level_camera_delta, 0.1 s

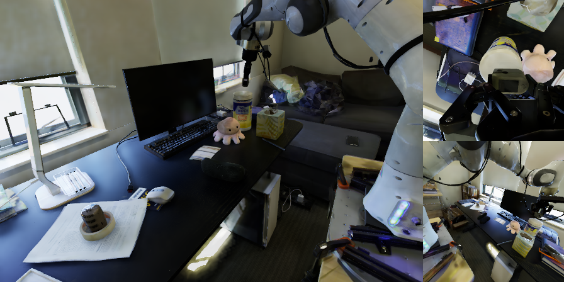R 171 223 1168, -10 98 17, -21 15 -97, 61. Camera 499, -2 44 90, 100 5 0

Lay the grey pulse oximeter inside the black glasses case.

R485499398496472501459
